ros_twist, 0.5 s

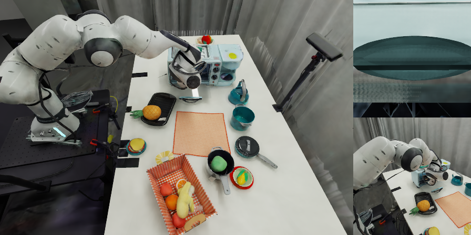R 733 291 82, 19 87 -45, 98 -22 -1, 61. Camera 463 -626 793, 12 60 -79, 98 -20 -1

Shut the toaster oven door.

twist: {linear: {x: -0.003, y: -0.002, z: -0.002}, angular: {x: 0.00, y: 0.00, z: 0.00}}
gripper: {position: 0.085}
